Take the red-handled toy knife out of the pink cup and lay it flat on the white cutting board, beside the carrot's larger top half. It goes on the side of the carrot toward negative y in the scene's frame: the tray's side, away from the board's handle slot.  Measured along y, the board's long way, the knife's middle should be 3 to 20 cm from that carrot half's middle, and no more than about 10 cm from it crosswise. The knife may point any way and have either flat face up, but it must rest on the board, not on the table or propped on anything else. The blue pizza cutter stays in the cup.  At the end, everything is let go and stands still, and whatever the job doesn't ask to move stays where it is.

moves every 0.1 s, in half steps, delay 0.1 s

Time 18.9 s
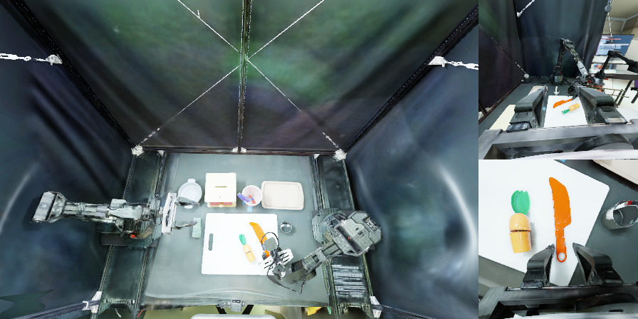C564 R540772265483587546591497541036 L466704295600491499498489401062

R501366474497500505500
R500406483497500505500
R498448489
R495476494
R493480496
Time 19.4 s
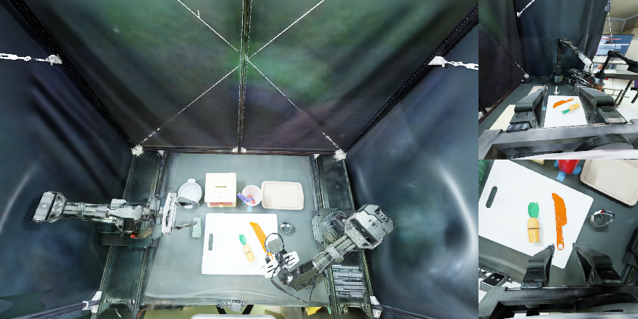C564 R541758262483587546592497540036 L466704295600491499498489401062

R493482496
R492482494
R493486496
R497492498
R498496499
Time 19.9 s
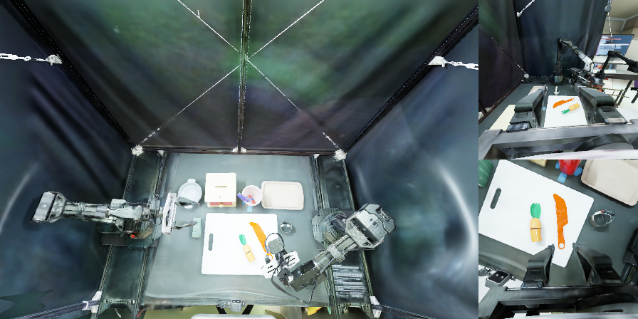C564 R540756262481587545591499540036 L466704295600491499498489401062

hold
hold
hold
hold
hold
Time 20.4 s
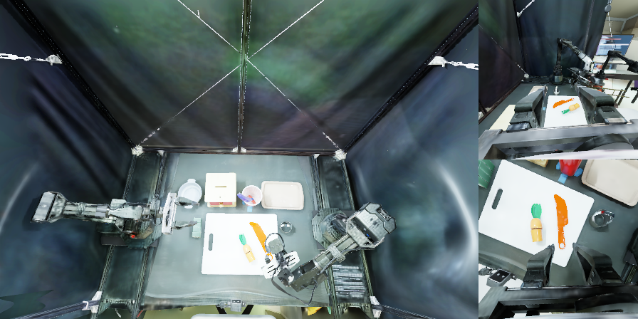C564 R540756262481587545591499541036 L466704295600491499498489401062

hold
hold
hold
hold
hold
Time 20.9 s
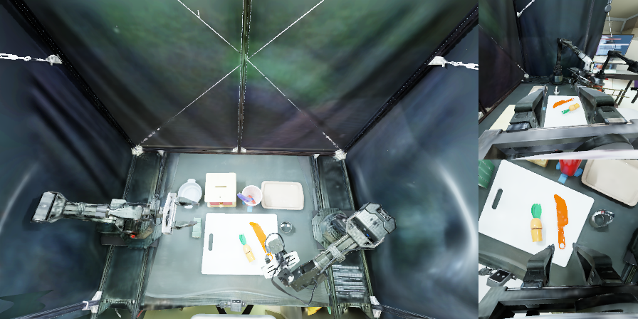C564 R540756262481587545591499541036 L466704295600491499498489401062

hold
hold
hold
hold
hold
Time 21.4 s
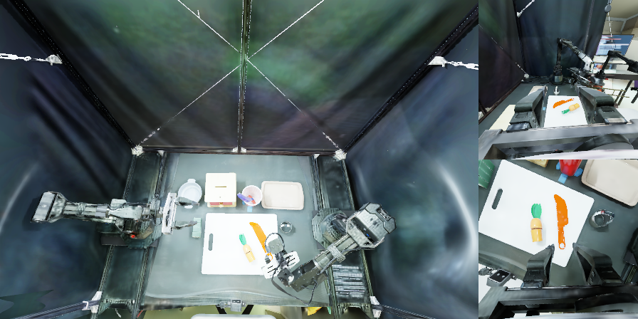C564 R540756262481587545591499541036 L466704295600491499498489401062

done
